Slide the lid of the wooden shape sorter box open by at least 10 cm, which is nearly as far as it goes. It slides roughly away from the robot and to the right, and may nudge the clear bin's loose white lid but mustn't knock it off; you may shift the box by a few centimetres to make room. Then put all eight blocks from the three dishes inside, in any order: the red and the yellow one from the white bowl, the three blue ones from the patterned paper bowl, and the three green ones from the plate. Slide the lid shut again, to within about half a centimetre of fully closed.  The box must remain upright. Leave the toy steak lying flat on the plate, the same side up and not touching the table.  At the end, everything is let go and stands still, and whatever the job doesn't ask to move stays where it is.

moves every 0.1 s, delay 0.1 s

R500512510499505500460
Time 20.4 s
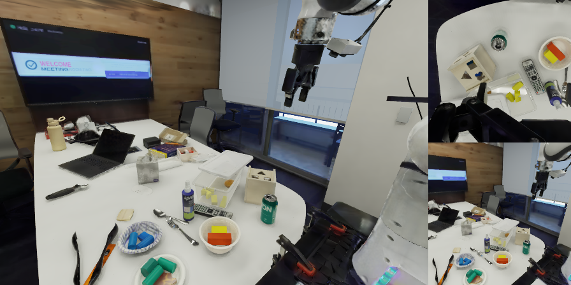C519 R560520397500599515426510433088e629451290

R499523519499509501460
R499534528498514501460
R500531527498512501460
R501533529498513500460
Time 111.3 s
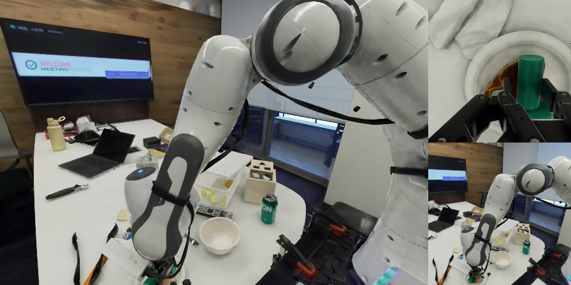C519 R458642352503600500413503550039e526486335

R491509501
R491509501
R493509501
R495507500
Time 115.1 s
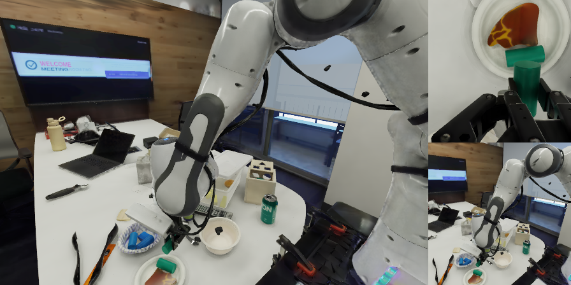C519 R470626367500600499413500550028e537470343

R526487526
R526487528
R526487530
R529487533
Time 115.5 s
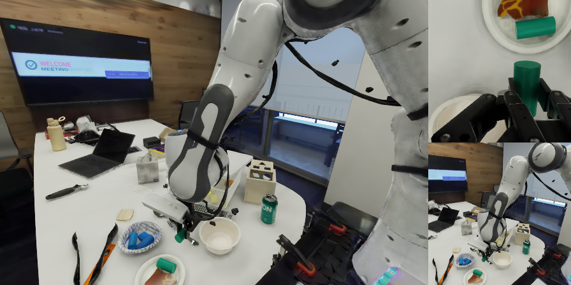C519 R479622376501600499413501550028e542466347

R523489528
R524488529
R525488530
R528487534
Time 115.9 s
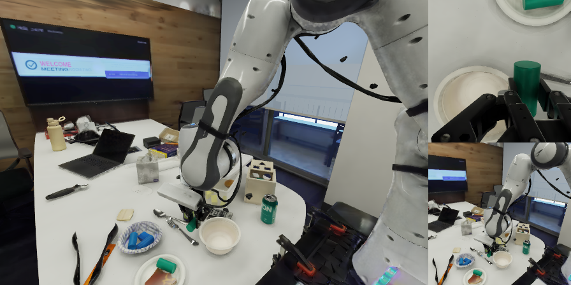C519 R486620383501600499413501550028e546463350

R523489529
R524489530
R525489531
R528489534
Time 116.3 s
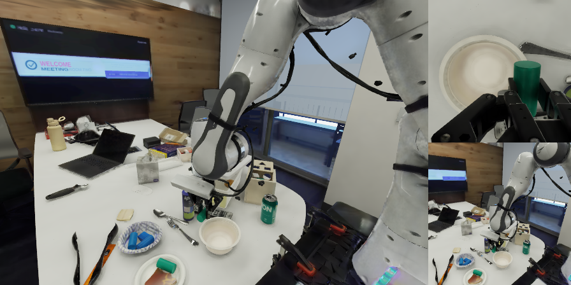C519 R494617392501600499413501550028e550460353

R522490529
R523490531
R524490532
R528489535
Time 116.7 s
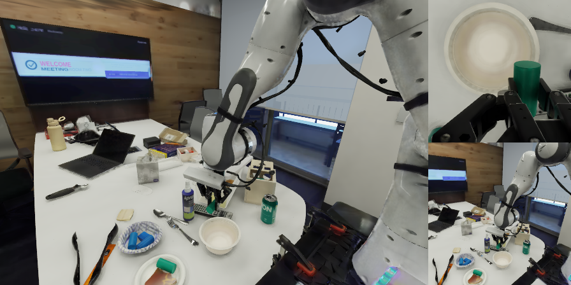C519 R502615401500600499413501550028e555458357

R522491529
R524490530501501500490
R525490531
R528489535
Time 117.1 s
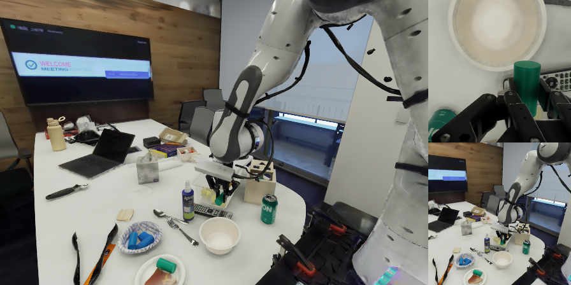C519 R511613410500600500413500550028e559457360

R523491529
R524491530
R526491530
R529490534
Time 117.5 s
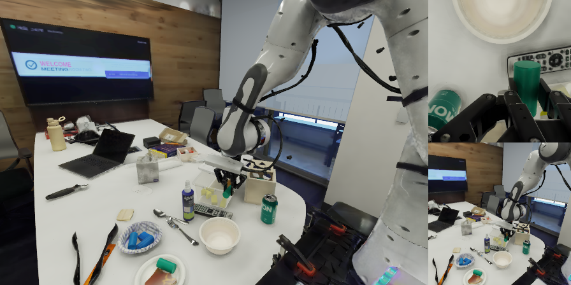C519 R518611418499600501414499550028e563456362

R524491528
R524490530
R524490532
R527490536
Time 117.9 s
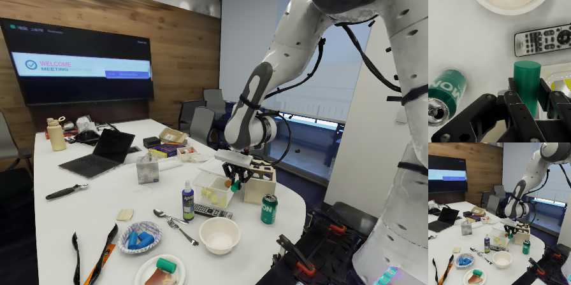C519 R528609427499600501413499550028e567455365

R521492531
R522492534
R522492535
R525492539
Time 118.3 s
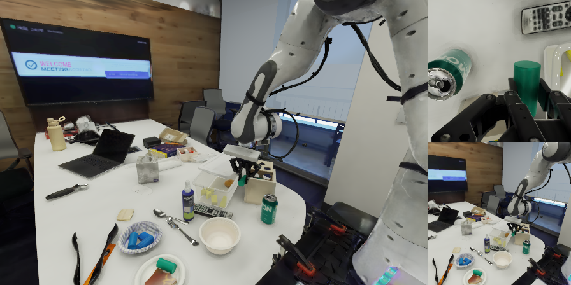C519 R535607434499600501413499550028e571455367

R520493534
R522494535
R523495537
R526495540
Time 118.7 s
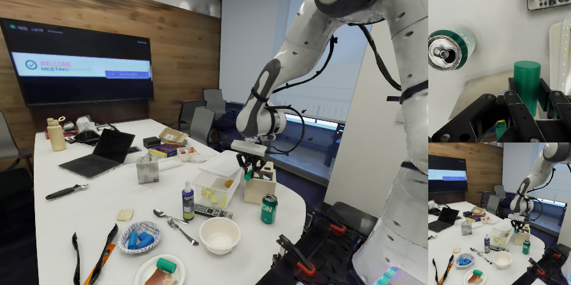C519 R542605442499600501413499550028e574455370

R521497535
R522498537
R523500539
R525501541
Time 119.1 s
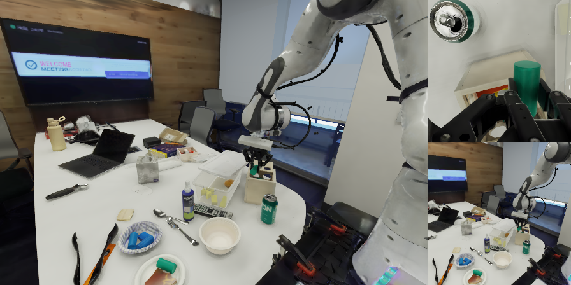C519 R551602452499600501413498550028e578455372

R522503537
R520504535
R516505531
R514505529
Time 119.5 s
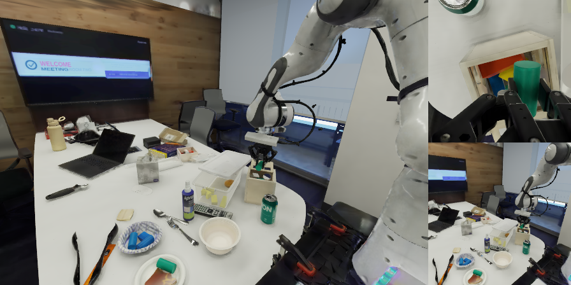C519 R558602458499600501414498550028e580457375

R512505527
R510505524
R508505522
R507505520
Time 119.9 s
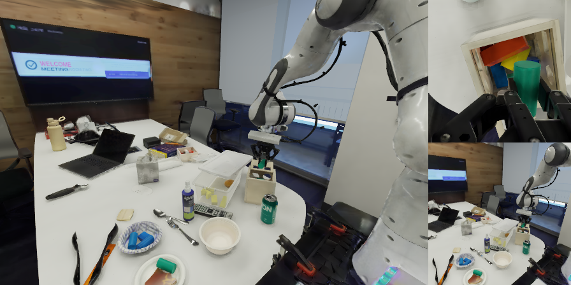C519 R561601463499600501413498550028e581458377

R507504519
R507504518
R507504518
R505505516
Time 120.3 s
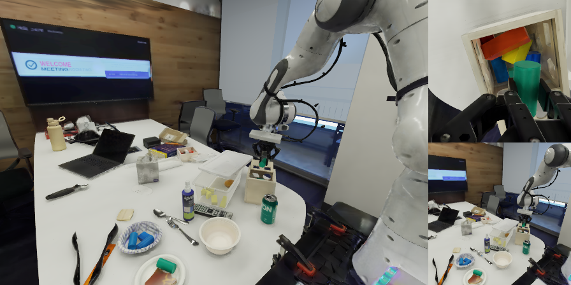C519 R563601465499600501413498550028e581459378

R503505514
R502505512
R501505511
R501505511
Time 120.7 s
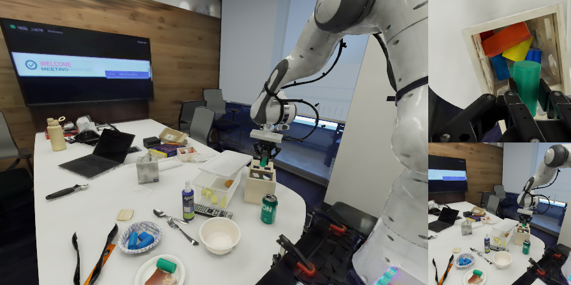C519 R564602466499600500414499550028e581460379

R500504511
R500504508
R499502505
R499501502
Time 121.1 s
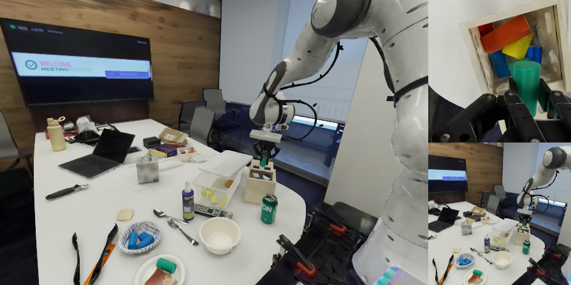C519 R564603469500600500414500550028e581461380

R498499499
R499498498
R499498498
R501498498
